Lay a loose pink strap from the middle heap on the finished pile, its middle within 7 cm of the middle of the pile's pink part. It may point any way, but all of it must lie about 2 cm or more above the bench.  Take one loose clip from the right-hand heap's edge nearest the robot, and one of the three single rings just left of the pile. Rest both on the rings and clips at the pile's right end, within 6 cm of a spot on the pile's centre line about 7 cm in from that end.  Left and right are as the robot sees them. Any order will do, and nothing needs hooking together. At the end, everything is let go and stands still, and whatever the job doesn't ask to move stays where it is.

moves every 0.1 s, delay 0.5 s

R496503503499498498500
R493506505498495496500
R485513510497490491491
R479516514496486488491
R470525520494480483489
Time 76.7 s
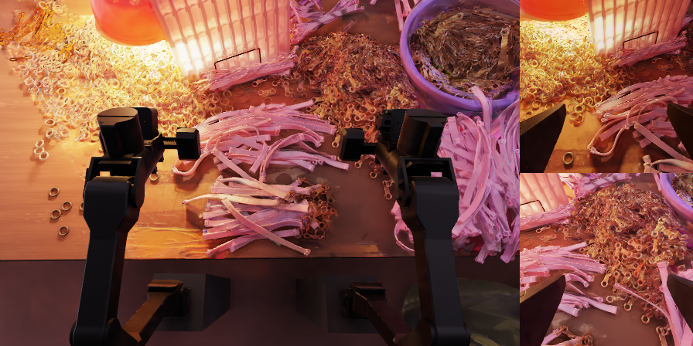C570 R564650329500564577600502498087 L450647331502561579600500497085

R466529523492476479493
R459532527491471475486
R457534529490468473492
R457536529490467472485
R458536529490467472493
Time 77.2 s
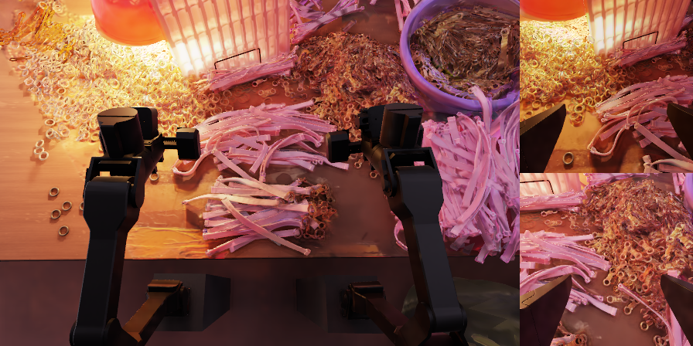C570 R557656334497568574598489514074 L450647331502561579600500497085

R457535529490467473484
R455536530490468473493
R463536528492473477489
R469535527494478481500
R482531523496487489494
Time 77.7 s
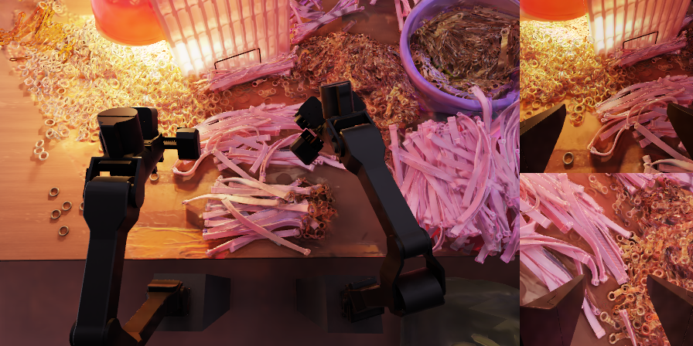C570 R536673347494581559564458564047 L450647331502561579600500497085

R490529518498493494500
R496520512500497498500
R499513508
R501505503
hold
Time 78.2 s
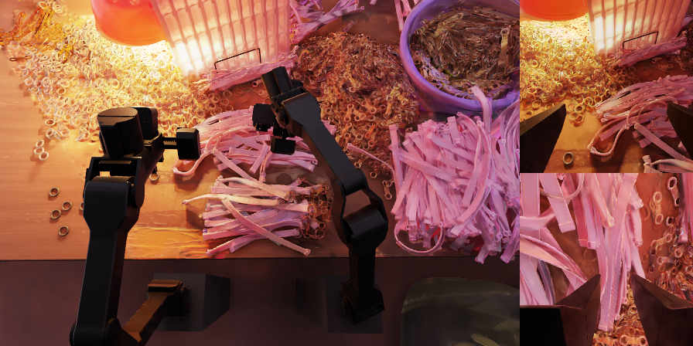C570 R519690359501589546512455588026 L450647331502561579600500497085

hold
hold
hold
hold
hold
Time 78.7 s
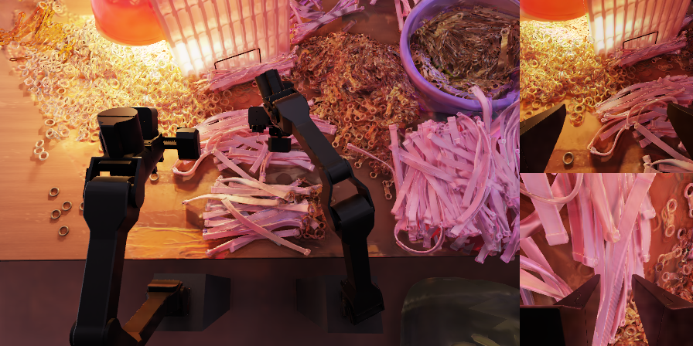C570 R516699365503590544503456590026 L450647331502561579600500497085

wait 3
R500505504
R500509507
R501516512
R501521516
R501520515
R501517511
R500513508
R499511506
R500506503
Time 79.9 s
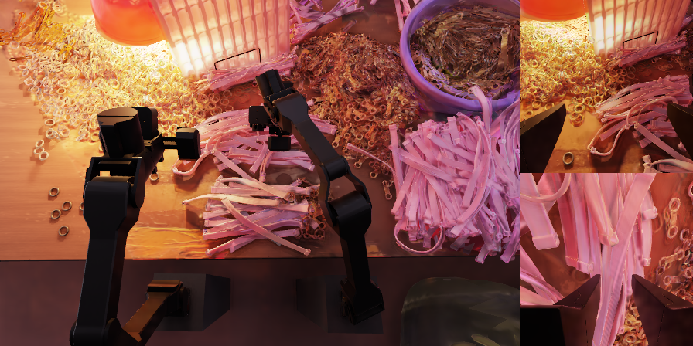C570 R516702367503590544503455589026 L450647331502561579600500497085

hold
R500501500499500500474
R500501500499500500474
R500501500500500500485
R499501500500500500486
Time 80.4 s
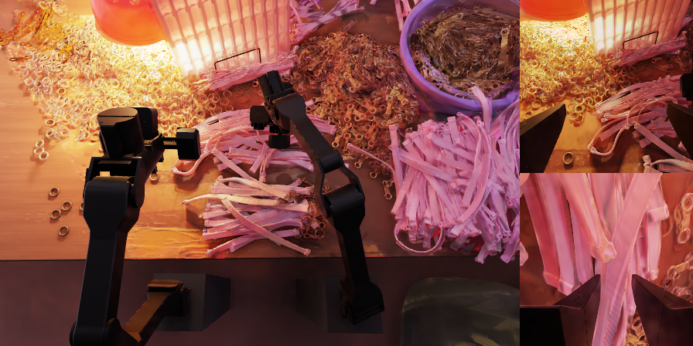C570 R517711373503590544503456590026 L450647331502561579600500497085

R500500500500500500486
R501499501500500500486
R500496501
R500489502
R500479502
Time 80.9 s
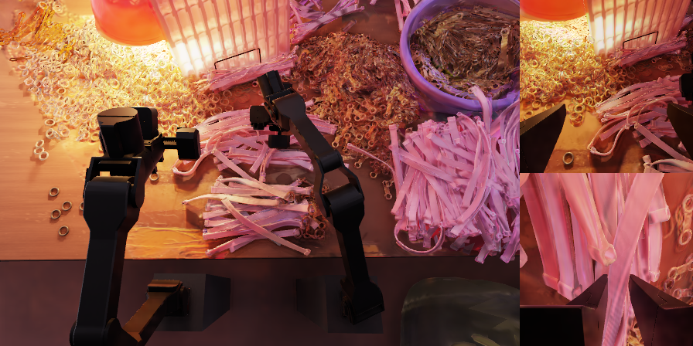C570 R517711373503590544503456590015 L450647331502561579600500497085

R501473502
R500468493502500500490
R499467485504500499490
R498470480505500500490
R498472479506501500490
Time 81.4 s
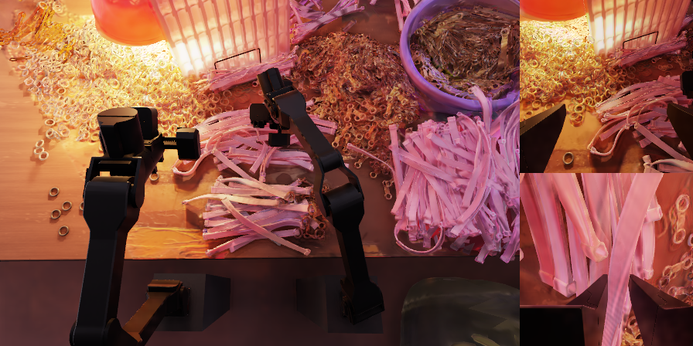C570 R517708373503590544503456590015 L450647331502561579600500497085

R498481484504500500490
R499486490
R499493495
R500497498
hold
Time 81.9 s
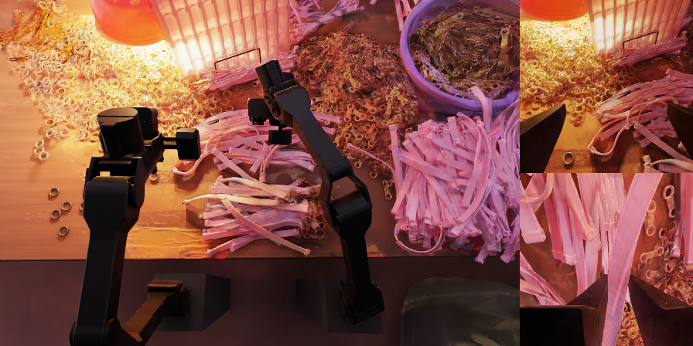C570 R516695369503588548502452588015 L450647331502561579600500497085

hold
hold
hold
R499498496500505502490
R498498492499509504490
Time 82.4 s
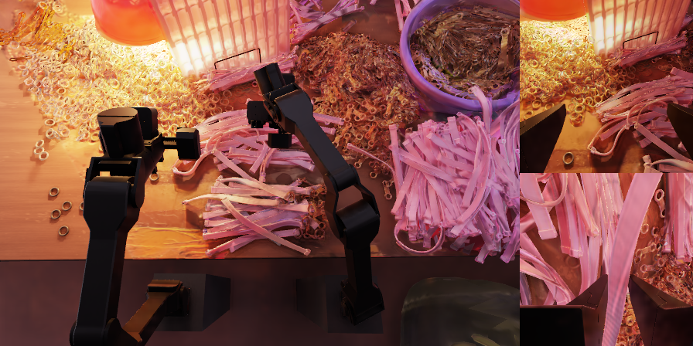C570 R516689365503586551503449586014 L450647331502561579600500497085

R497498484497519509490
R496498477495526512490
R494496471494534516490
R493496469493538519490
R494496467493541520490
R492496467493541521490
R493497467493542520490
R493498466493543518490
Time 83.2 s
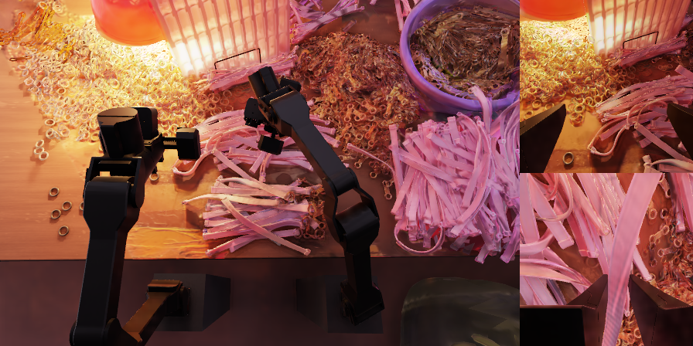C570 R515688357507589545534455583014 L450647331502561579600500497085

R493499465493544516490
R493499465494544515490
R493501467495544513490
R493501468495545511490
R493502468494545509490
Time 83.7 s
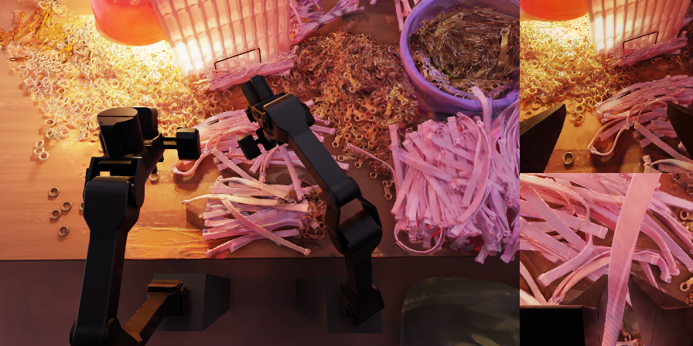C570 R512685341505595530591483538014 L450647331502561579600500497085

R493503469494546508490
R494504471494546506490
R494504471494546506490
R494504471494546505490
R494505471494546505490
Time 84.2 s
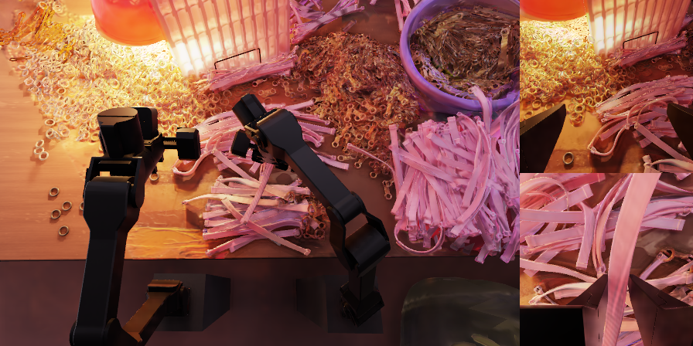C570 R509685325505598519593503462014 L450647331502561579600500497085

R494506474494541505490
R495508475495536504490
R496513482496526503490
R497517487497518502490
R499520494499509501490
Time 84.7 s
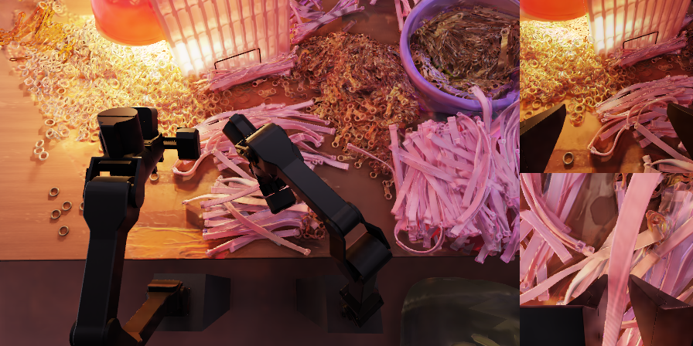C570 R506686310506600506536503407014 L450647331502561579600500497085

R499521497500503500490
R499517500
R500514500
R500507500
R501503500
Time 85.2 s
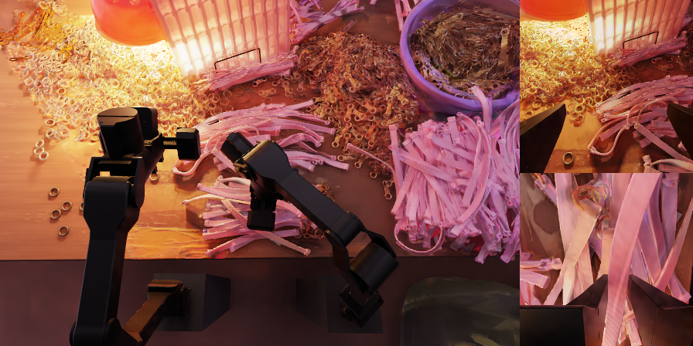C570 R504691301503600498490498401014 L450647331502561579600500497085

hold
hold
R500500500500500500517
R500500500499500500517
R500500500499500500515
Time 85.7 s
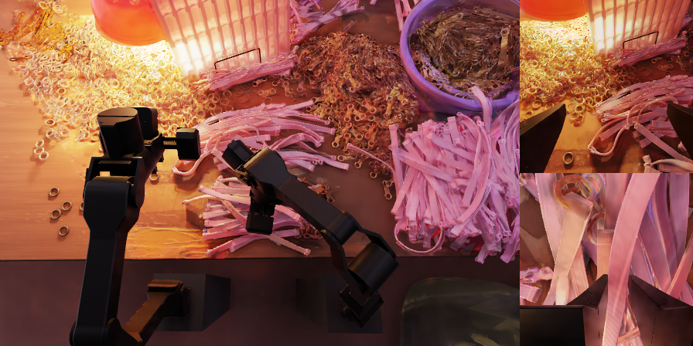C570 R504699300502600498486499401014 L450647331502561579600500497085

hold
hold
hold
hold
hold
R500494499 L497505500498500500500
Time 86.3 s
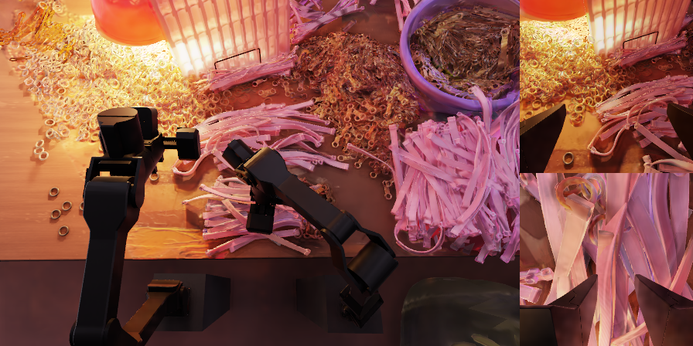C570 R504699301503600498486498401031 L450647331502561579600500497085

R500488500 L495510499496500500500
R501477502501499500500 L490520498492501501494
R504470503501498500500 L486527498488501501494
R513474511501492499500 L481536497484501501492
R521483518501488498500 L478543496482501502500
R532493528502480497500 L476546495481501502489
R540499534502474496500 L476547495480501502500
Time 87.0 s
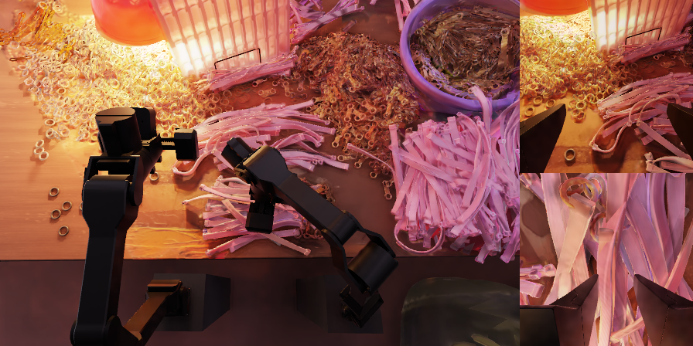C570 R504695301502600498487498401030 L448650330502564577600500497083

R548502541502468495500 L475546495480501502488
R552502545503465494500 L476546496480502501500
R554502547503463494500 L476545496480502502488
R554502547503463494500 L477544495480501502500
R553501547503464495500 L481537496484501502491
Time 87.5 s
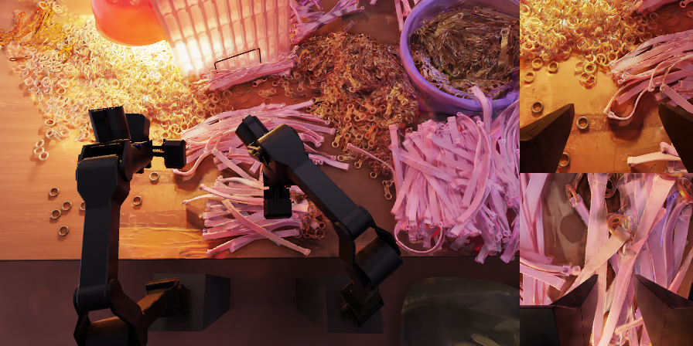C570 R513687309505600500508499400030 L438670328502584555600501495066

R553502547503464495500 L483530497487501501500
R547505541503469495495 L488520499491500501500
R540508536503473496495 L492514499494500500500
R527517527502483497500 L497506500
R519524520501490499500
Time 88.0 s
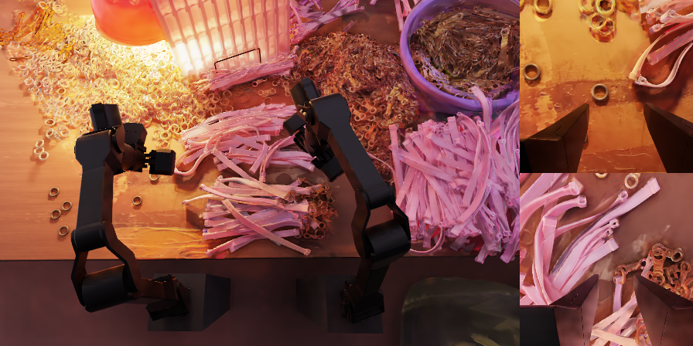C570 R539688332509599508565500424030 L427692325501597523600500492048

R509523510500496500500
R504516505
R501507502
R500502501
hold
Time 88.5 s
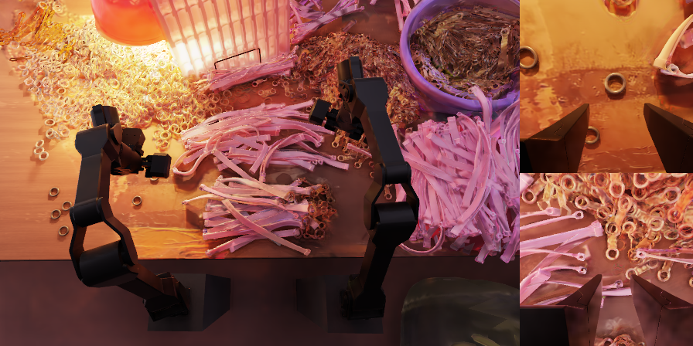C570 R558694350509598516591498459024 L422700324501599511600500492045

hold
hold
hold
hold
hold
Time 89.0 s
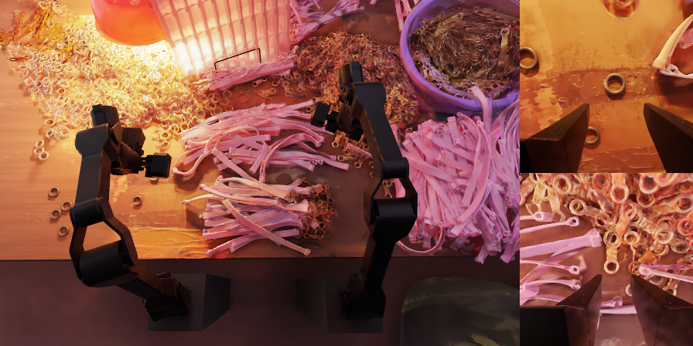C570 R560699352508598516592498462024 L422700324501599511600500492045

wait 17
R501504500 L501505500
R501509501 L501509501
R502518503 L501517502
R502524505500499499500 L501524503
R502526505 L502526503
R501524505 L502524503
R502519504 L501519503
R502516503 L501517502
R501513502 L500513502
R501510502 L500510501
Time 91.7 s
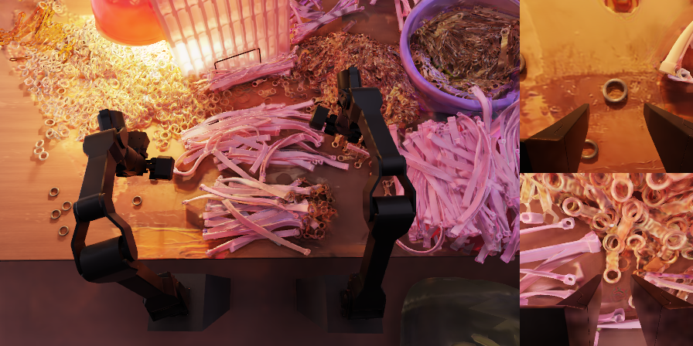C570 R560707354508598516593498462024 L423708325501599511600499491045

R501506501 L500505501
R500502500 L500502501
R500499500500499500476 L500501500500500500470
R500500500500499500476 L500501500500500500470
R500501500500500500489 L501502499500500500481
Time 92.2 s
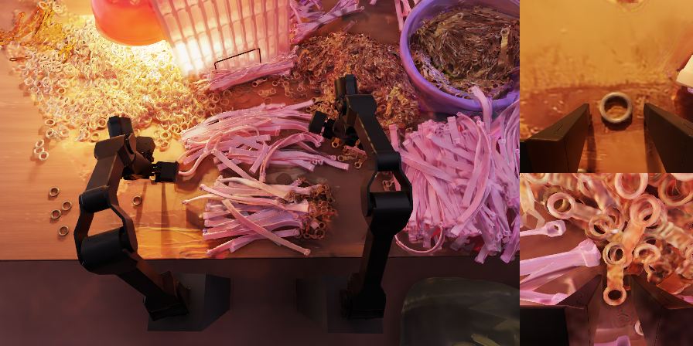C570 R561715355508598516593498462024 L423716326502599511600499491045

R500500500500500500490 L502498500501500499492
R500500500500500500490 L501499499500500499492
R500501499500500500490 L500500499499500499492
R499497497 L500494499
R498495494 L500487500
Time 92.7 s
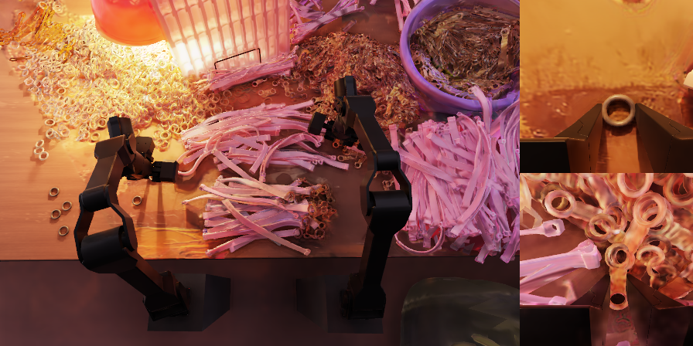C570 R561716355508598516593498463011 L422717326500599512600501492024

R496488492 L503475500
R496483491 L505466499
R497475491 L510463498
R497469492 L513464497
R498469493 L510474499
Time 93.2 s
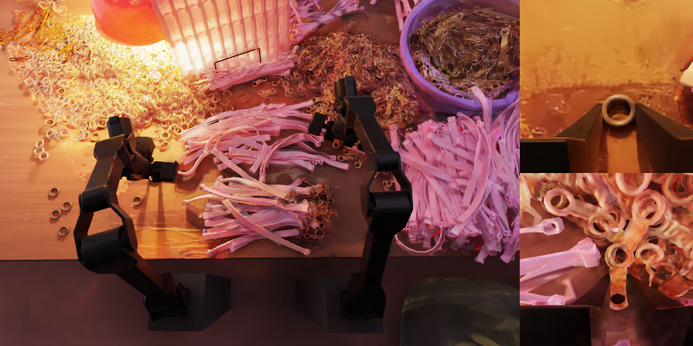C570 R561716355508598516593498463011 L423716326501599511600500492024

R498472494 L506482499
R498481496 L502493500
R499488497 L501497500
R500495499
R500497500
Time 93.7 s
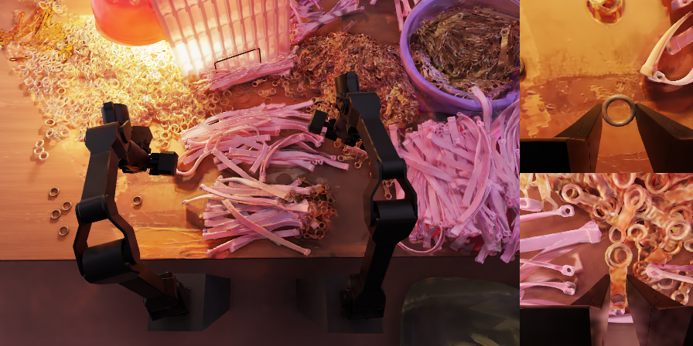C570 R559705351508598516593498463011 L427700326502599511600499491024

hold
hold
hold
R498499495499497500490
R496500490497495500490
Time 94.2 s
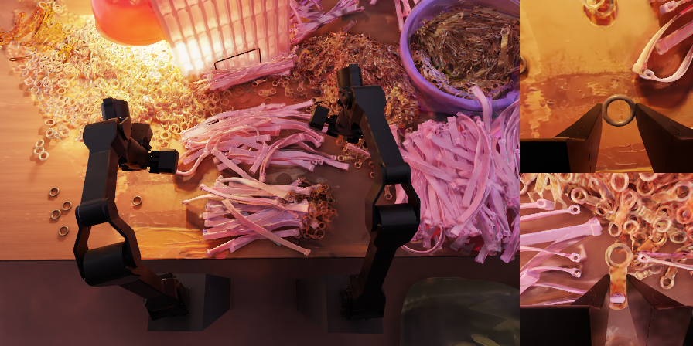C570 R558698349508598516593498463011 L428697325502599511600499492024

R491501478493490501490
R488501470491486501490
R483501458488480501490
R480501450486476500490
R478501444484473500490
R477501442483471501490
R480501450485475501490
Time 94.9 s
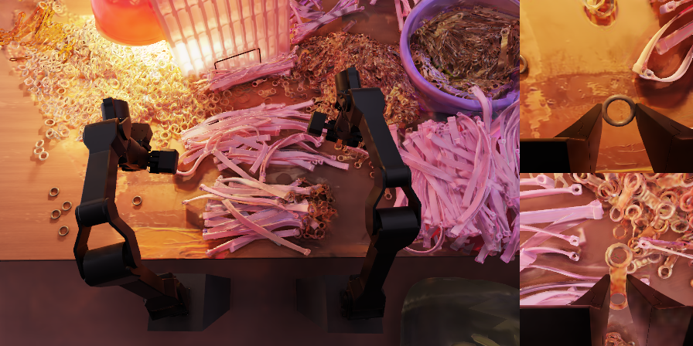C570 R557697345508599513595497469010 L428697325502599511600499492024

R484502458488480500490
R489507471492487500490
R492510479494491500490
R494515487497496500490
R495517491499498500490
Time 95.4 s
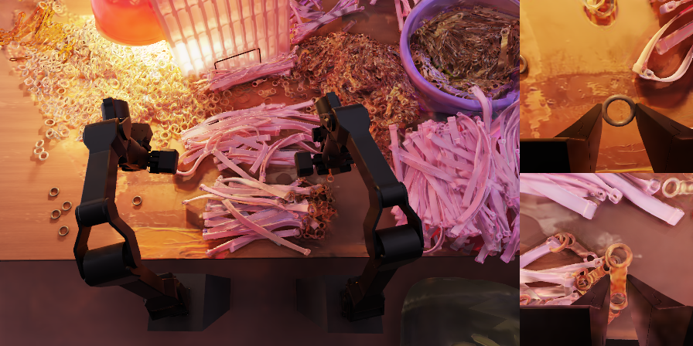C570 R548697320506599490599496512010 L428697325502599511600499492024

R496515495
R498512497
R499507498 L505499499
R500503499 L510498498
R500500500499500501514 L521497495
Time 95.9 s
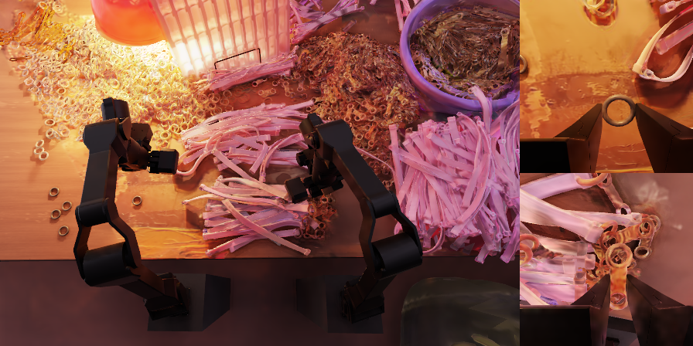C570 R542701306509597478594499534010 L428697325502599511600499492024

R500500500500500501510 L529496493
R500500500500500500509 L540494490
L547493488
R501494501 L557493485
R502489502 L563492484
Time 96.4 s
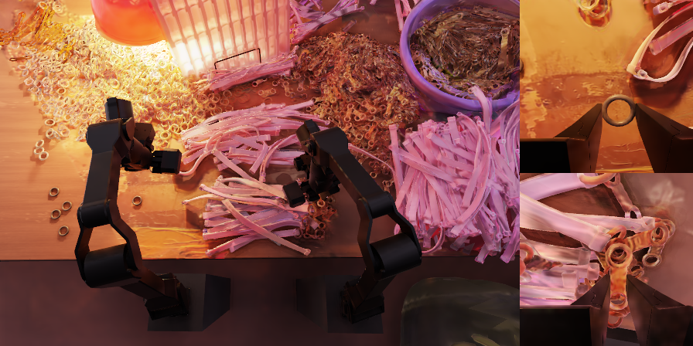C570 R542705305509597479594499535011 L431696325502599511600499492024

R507480504 L567491483
R511473506501502500500 L567492483
R525473505503506500500 L567492485
R535478504503510500500 L568495486
R549481502505515500500 L569497487
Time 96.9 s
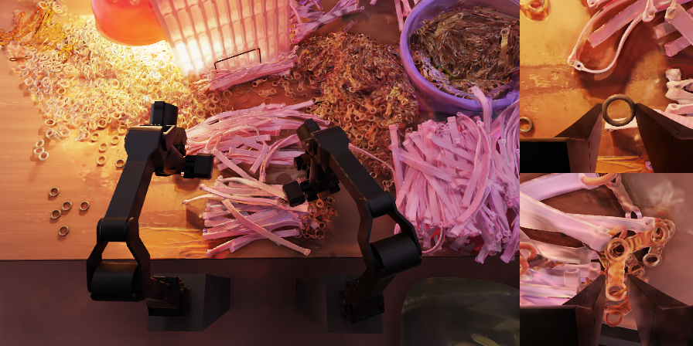C570 R542704305508597478594500535018 L454693320501599512600500491024

R557480502507519500500 L569499488
R563480501507521500500 L569500489
R564481502507521500500 L569501490
R559482501507519500500 L564502491
R554483501506517500500 L560501491
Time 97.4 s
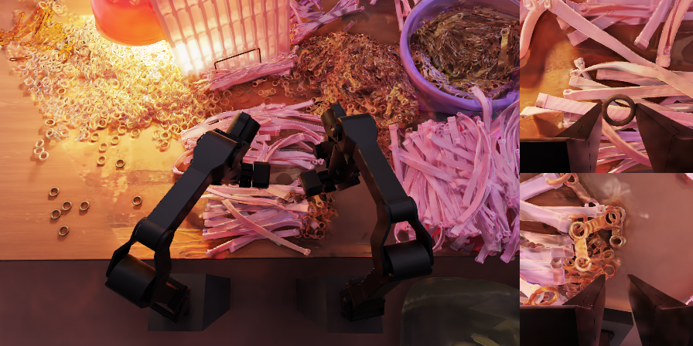C570 R553693308505598481597499524018 L488689313500599512600501491024

R543486501505514500500 L548503494
R535489501504512500500 L540503494
R522493501503507500500 L527512496
R515495500501505500500 L517519497
R507497501 L507519498
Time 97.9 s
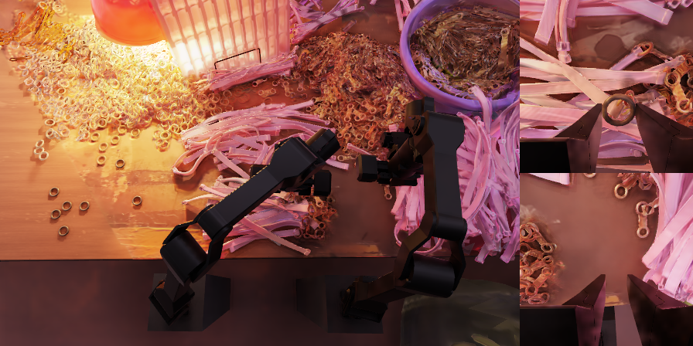C570 R583683309501600492599499490018 L522690309500599512600501491024

R502499501 L502515499
L500507499
L501502499
hold
hold
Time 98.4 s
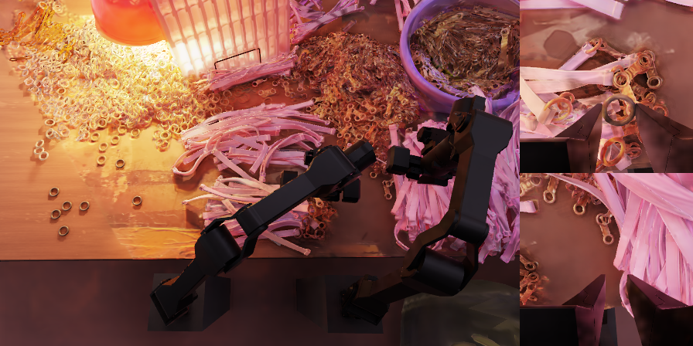C570 R596679310500600497597500475018 L537696307499599512600502491024

hold
L499506500
L500511500
L500516499
L500514500
L500508500
L500503500
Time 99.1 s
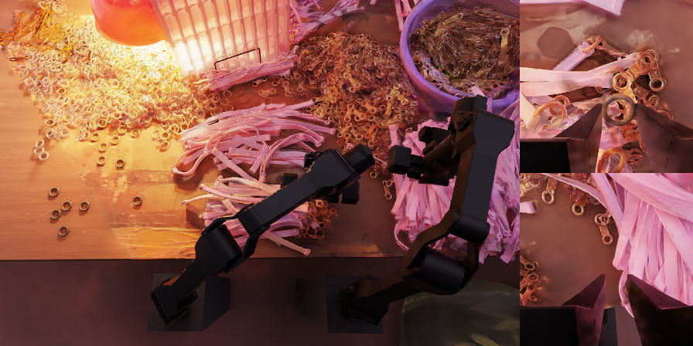C570 R596679310499600497597500474018 L537699307499599512600502492024

L500501499500500501514
L500500499500500500512
L501500499500500500508
hold
hold
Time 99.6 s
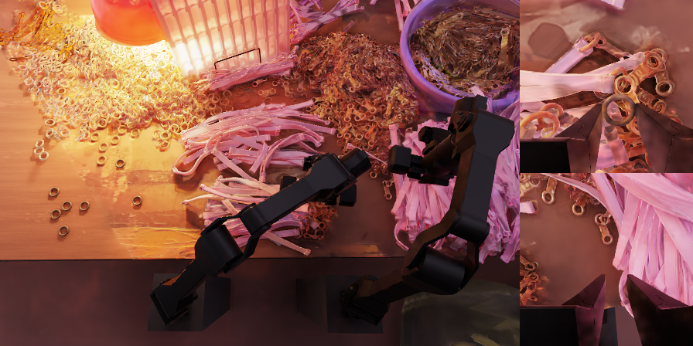C570 R596679310499600497597500474018 L537704307499599512600502492024

hold
hold
L500495501
L499488501
L499477501
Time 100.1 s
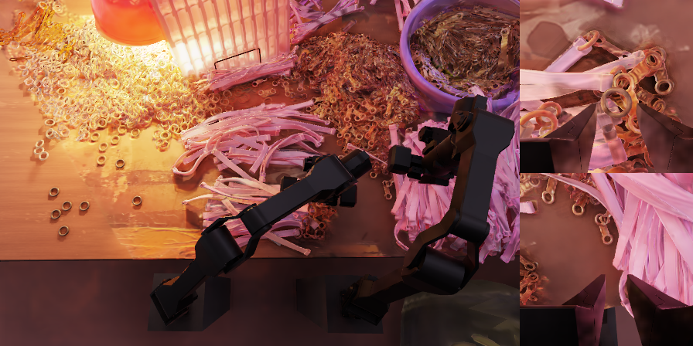C570 R596679310499600497597500474018 L538704307499599512600502492033

L499469501
L490470502
L482476502
L468485502501500500500
L456490501
L443493501501501500500
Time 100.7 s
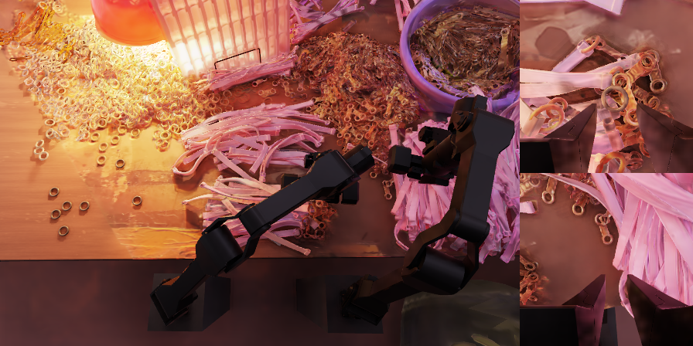C570 R596679310499600497597500474018 L538698307499599513600502492033

L435492501502501500500
L430491501
L429491502502500500500
L428491502
L428491501
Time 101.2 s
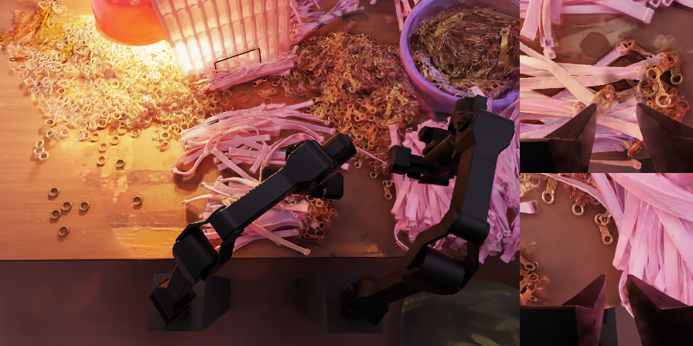C570 R596679310499600497597500474018 L523688307499599513600502492033

L429491501502500499500
L429491500
L435492500
L442492501501500500500
L455494500
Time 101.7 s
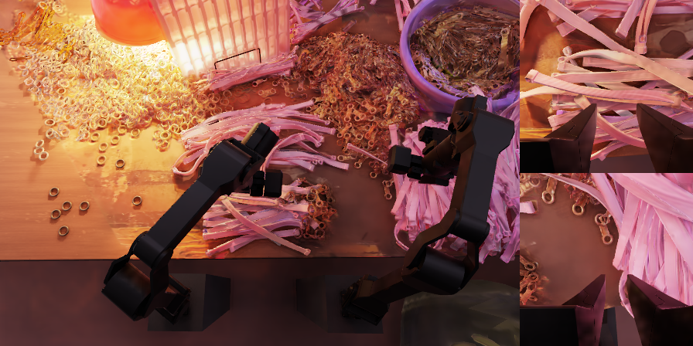C570 R596679310499600497597500474018 L491683308499599516600502492033

L463496500501501500500
L476497500
L484497500
L493498500
L498499501
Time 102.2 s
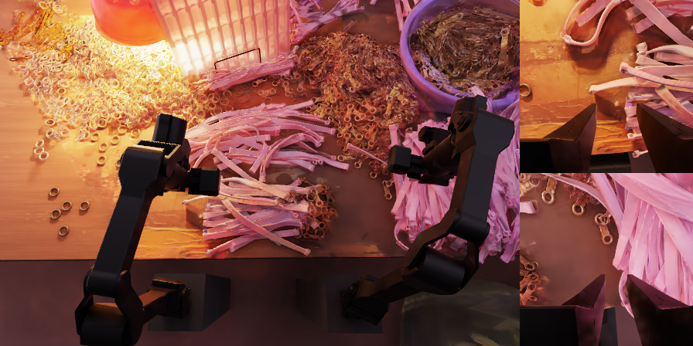C570 R596679310499600497597500474018 L455678307501598518600501492033

hold
hold
hold
hold
hold
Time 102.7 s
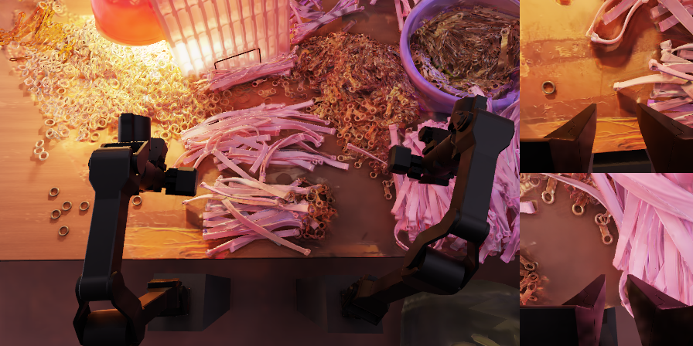C570 R596679310499600497597500474018 L445676307501598518600501492033

hold
hold
hold
hold
hold
